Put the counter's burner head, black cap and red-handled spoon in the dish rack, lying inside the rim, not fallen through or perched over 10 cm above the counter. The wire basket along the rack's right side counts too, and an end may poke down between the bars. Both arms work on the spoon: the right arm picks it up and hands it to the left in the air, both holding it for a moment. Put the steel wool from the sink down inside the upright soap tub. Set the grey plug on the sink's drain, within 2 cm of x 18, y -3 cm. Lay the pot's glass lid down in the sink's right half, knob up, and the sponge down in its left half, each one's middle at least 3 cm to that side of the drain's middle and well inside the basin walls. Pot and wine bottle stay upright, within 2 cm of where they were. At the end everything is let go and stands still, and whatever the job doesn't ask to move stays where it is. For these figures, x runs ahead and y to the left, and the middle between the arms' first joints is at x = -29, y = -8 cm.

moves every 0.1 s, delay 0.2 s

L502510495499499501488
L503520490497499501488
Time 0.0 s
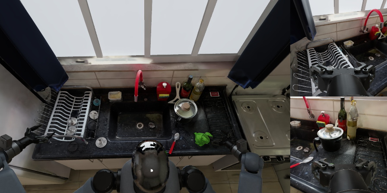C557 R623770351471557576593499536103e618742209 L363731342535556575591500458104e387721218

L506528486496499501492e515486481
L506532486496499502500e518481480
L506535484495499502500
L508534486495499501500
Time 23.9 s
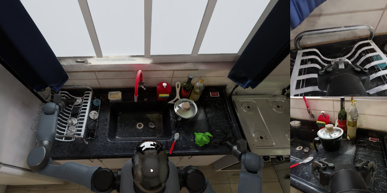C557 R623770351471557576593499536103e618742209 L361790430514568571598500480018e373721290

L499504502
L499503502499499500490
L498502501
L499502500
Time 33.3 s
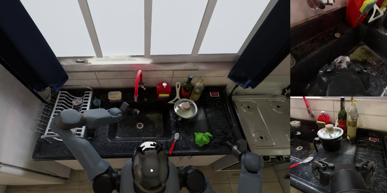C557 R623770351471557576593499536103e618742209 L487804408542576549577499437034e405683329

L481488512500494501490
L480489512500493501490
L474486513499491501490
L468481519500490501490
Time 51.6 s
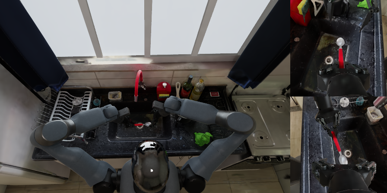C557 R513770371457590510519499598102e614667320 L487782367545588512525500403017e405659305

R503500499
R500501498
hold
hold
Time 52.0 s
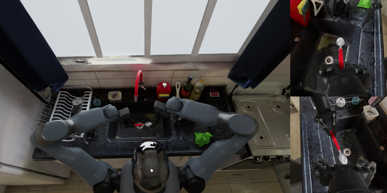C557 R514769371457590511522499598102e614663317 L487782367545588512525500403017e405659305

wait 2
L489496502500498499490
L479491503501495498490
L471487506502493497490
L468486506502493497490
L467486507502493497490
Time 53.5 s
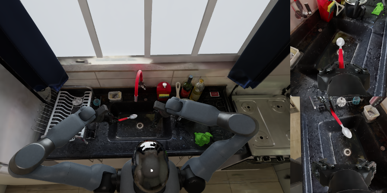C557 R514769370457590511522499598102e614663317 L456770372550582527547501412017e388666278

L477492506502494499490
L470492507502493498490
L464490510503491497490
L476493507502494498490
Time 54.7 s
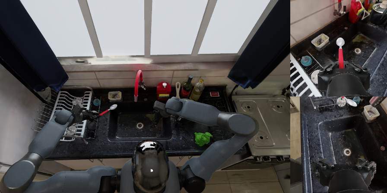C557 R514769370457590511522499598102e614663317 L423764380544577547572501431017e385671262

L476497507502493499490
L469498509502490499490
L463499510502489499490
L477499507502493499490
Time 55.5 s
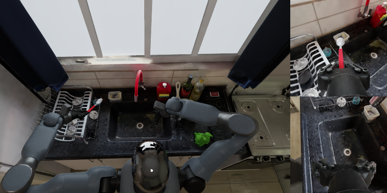C557 R514769370457590511522499598102e614663317 L402763386533573559586502450017e384673259

L476500507501493499490
L469500509502490499490
L463502510502488499490
L477502506501493499490
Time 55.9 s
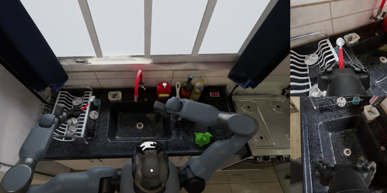C557 R514769370457590511522499598102e614663317 L390764390527571565592501461017e383675259

L477504507502493500490
L470510508502490499490
L466514509501489499490
L478508506501493500490
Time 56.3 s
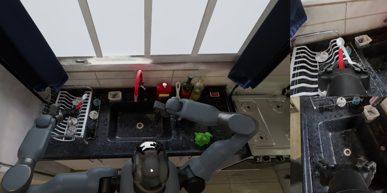C557 R514769370457590511522499598102e614663317 L379765394518569570596501473017e381678259

L486515506501495499490
L486525508501495499490
L484533508501494499490
L489517506501496500490
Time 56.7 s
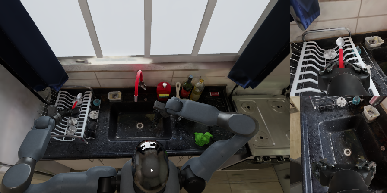C557 R514769370457590511522499598102e614663317 L370772397511568572599501484017e379682261

L495517504
L497520506501499500490
L499525503
L499518503e496510506
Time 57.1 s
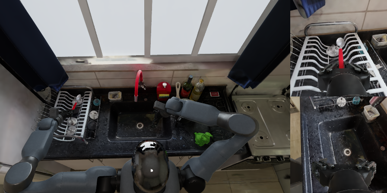C557 R514769370457590511522499598102e614663317 L367781399508568573599500488017e376689264

L498512504501499501490
L498508502
L501506502
L501506503
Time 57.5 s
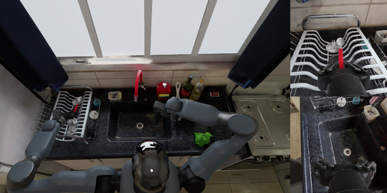C557 R514769370457590511522499598102e614663317 L366788400507568573599501490017e374694266

L500507502
L499506502
L499505502500499500490
L499505502
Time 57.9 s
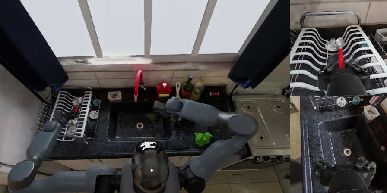C557 R514769370457590511522499598102e614663317 L367792400507568573599501490017e373697267

L499504502
L499504501
L499502501
hold
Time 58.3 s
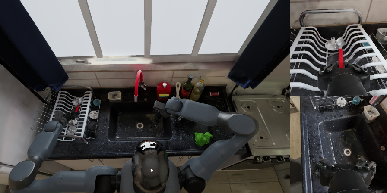C557 R514769370457590511522499598102e614663317 L367793401507568573600500490017e373699267

hold
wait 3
L499500500500500500516
L499500500500500500516
L500500500500500500514
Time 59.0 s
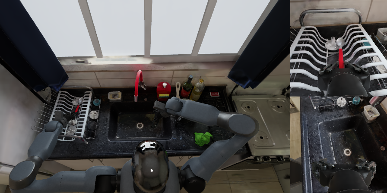C557 R514769370457590511522499598102e614663317 L367794401507568573600501490017e373699267

hold
hold
hold
hold
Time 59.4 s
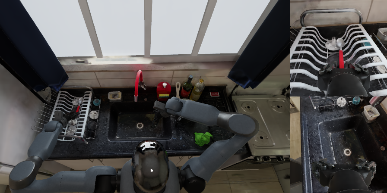C557 R514769370457590511522499598102e614663317 L366794401507568573600501490032e373698267

L501491496
L501482493
L500465490
L501457485
L501453484
L502456484
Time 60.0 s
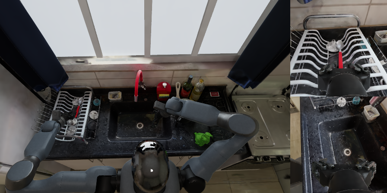C557 R514769370457590511522499598102e614663317 L367784397507568573600500491032e376689265

L502466487
L501475491
L501489495
L500496499
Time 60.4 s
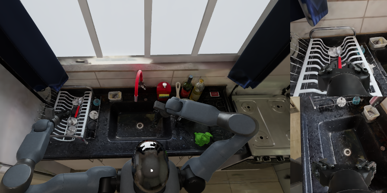C557 R514769370457590511522499598102e614663317 L367768392507568573600501490032e382676259

hold
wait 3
R499500502500501501500e501501501
R495498508501502502500e501503503
R491496515503504503500e501506505
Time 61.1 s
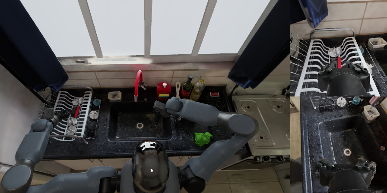C557 R513769371457589511522499598102e614664318 L367766391507568573600501490032e383674258

R487494523504507505500e502509508
R485492529505509506500e503512510
R484490535506511507500e503515512
R484487539506513508500e503517513
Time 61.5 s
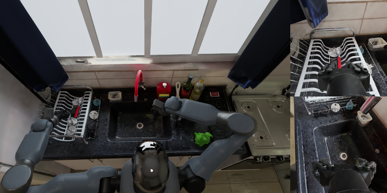C557 R509767377454587519529495596102e614666320 L367766391507568573600501490032e383674258

R487486543505514508500e503519514
R491486546505516508500e503521515
R497487548504519508500e504523514
R504489547503521508500e505525514
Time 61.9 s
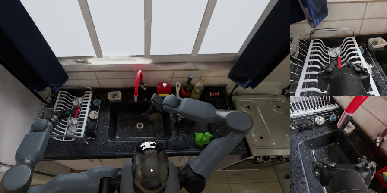C557 R503762394450579535548491587102e615673325 L367766391507568573600501490032e383674258

R511491546502522507500e505526513
R518495543500522506500e504526512
R525499539499523504500e504526511
R532504535498523503500e504527510
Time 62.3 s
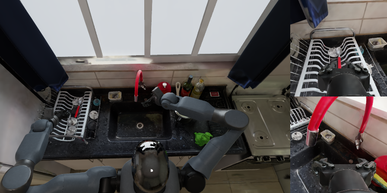C557 R506758413456572553573493568102e617682331 L367766391507568573600501490032e383674258

R535508528496522502500e505527508
R539511523494522501500e504526507
R539514516494521501500e504525506
R539516511493519500500e504523504
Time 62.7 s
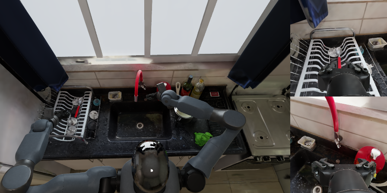C557 R520760425474574562591498541102e618693335 L367766391507568573600501490032e383674258

R537517505492517499500e503521503
R534515502493515498500e503519502
R530514499494512498500e503516501
R524512498494509499500e503513500
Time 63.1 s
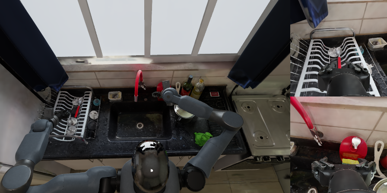C557 R535766428491580559599500515102e620702337 L367766391507568573600501490032e383674258

R518509498496507500500e502510500
R512506499498505500500e502506500
R506504500e500503500
R502501501
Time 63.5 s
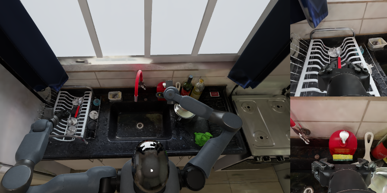C557 R544770427499584554600499503102e620706337 L367766391507568573600501490032e383674258

R502500501
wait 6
R500506503
R500511506
R499513507
R498513508e494494504
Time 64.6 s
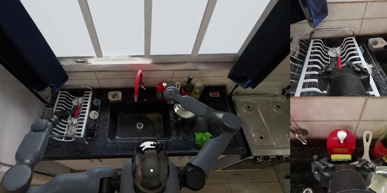C557 R544771428500584554600499502102e620707337 L367766391507568573600501490032e383674258

R498513508e494492504
R500511509
R499511509
R499513508
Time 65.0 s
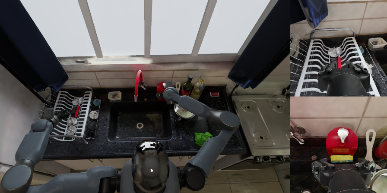C557 R544777431500584554600499502102e618707339 L367766391507568573600501490032e383674258

R499509505
R499506503500500500460e496494502
R498505504500499500460e495492502
R500502503500500499470
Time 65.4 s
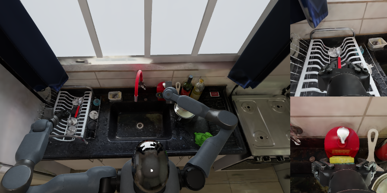C557 R544781433499584554600499502093e617708340 L367766391507568573600501490032e383674258

R500500502500500499489
R499488497
R500476494
R500458490
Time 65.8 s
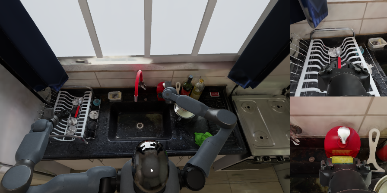C557 R544782434500585553600499502066e616705340 L367766391507568573600501490032e383674258

R500449487501500500507
R496444483504498501500
R493446479507495501500
R488458473511492502500e520485475
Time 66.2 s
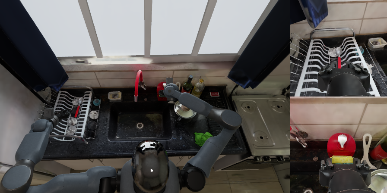C557 R544765429500584554600499502066e619699337 L367766391507568573600501490032e383674258

R483469469515489503500e524492473
R483478466515488502500
R482481466514488501500
R484484473512491501500
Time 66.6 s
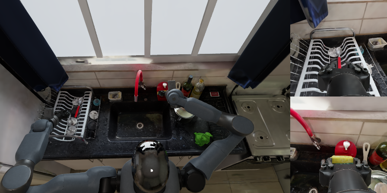C557 R540749420491574567599501513066e626695327 L367766391507568573600501490032e383674258

R488489479509493501500
R493495489504496501500
R497499496
hold
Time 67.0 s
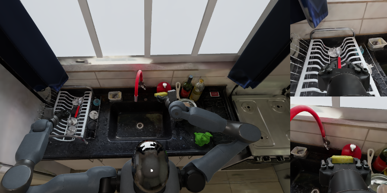C557 R534743410482562576597499524066e632697321 L367766391507568573600501490032e383674258

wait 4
R492507502500499500500e496499505
R471529509499495501500e484498520
R445560514498489501500e467499539
R426588511498484500500e451504552
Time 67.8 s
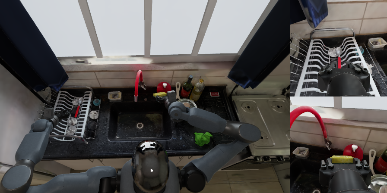C557 R531745412479562576597500526066e630697323 L367766391507568573600501490032e383674258

R412606497500478499500e437511557
R407614476501472498500e429518555
R412612453501467498500e427524546
R425598438501466499500e432525534
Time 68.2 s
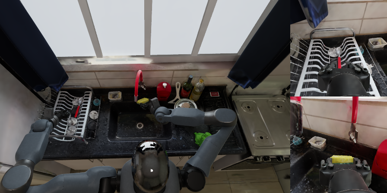C557 R491785412454560566582500557066e607701344 L367766391507568573600501490032e383674258

R447577437500471499500e444523523
R471548456500482499500e465515512
R491519485500494499500e486506504
R499504499
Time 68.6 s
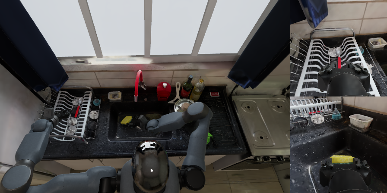C557 R466816388431559542552500585066e586708356 L367766391507568573600501490032e383674258

hold
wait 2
R504504499500500499500
R507509497499500498500
R509512495499500497500
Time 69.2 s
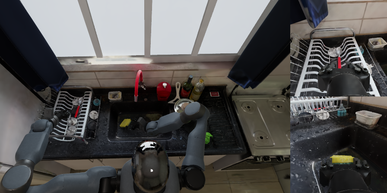C557 R466817388431560542552500586066e584709357 L367766391507568573600501490032e383674258

R510512494498500497500
R509512494498500497500e509509499
R508512494498500497500e509511499
R507512494498500497500
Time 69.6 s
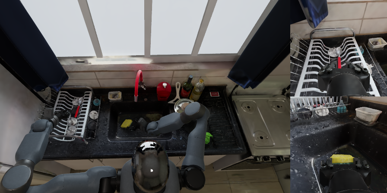C557 R469820387433562541551499586066e584710357 L367766391507568573600501490032e383674258

R506511495498500497500
R506510496
R506510496499500498500
R506510496499499498500
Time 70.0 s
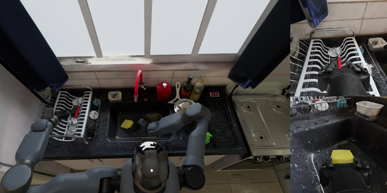C557 R471824385436565540552499586066e586712357 L367766391507568573600501490032e383674258

R505509497e506508499
R504508497499500498500e506510499
R503507498
R502506498499500499500
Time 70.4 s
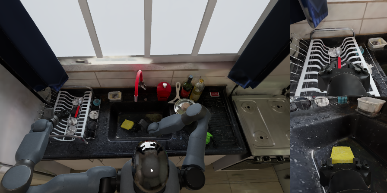C557 R473827384437567538551499586067e587714357 L367766391507568573600501490032e383674258

R503507498499500498500
R503508498
R503507498499500498500
R503507499
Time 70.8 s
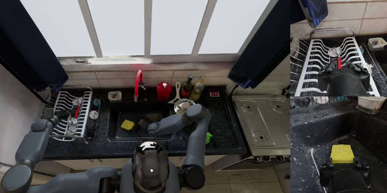C557 R473828384438568538551499586067e587715357 L367766391507568573600501490032e383674258

R502506499e504508499
R502507499499500499500e505510499
R503507499
R502506499499500499500
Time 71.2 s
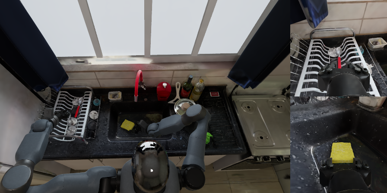C557 R474831383439570537551499586066e587717357 L367766391507568573600501490032e383674258

R503506499
R502504499
R502503499
R501503499
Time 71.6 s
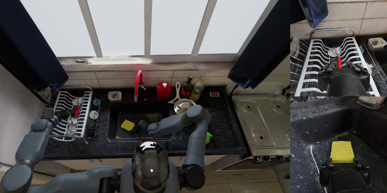C557 R474832383439571537551499586066e588718356 L367766391507568573600501490032e383674258

R501503499
R501502499
R501502499
hold
hold
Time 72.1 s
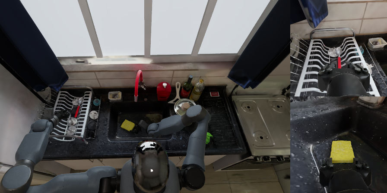C557 R475832383440571537551499586066e588718356 L367766391507568573600501490032e383674258

hold
R500500500500500499529
R500500500500500499529
R499498501500500500521
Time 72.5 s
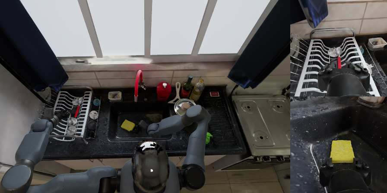C557 R475833383440571536551499586070e588718357 L367766391507568573600501490032e383674258

R500498501500500500505
hold
hold
hold
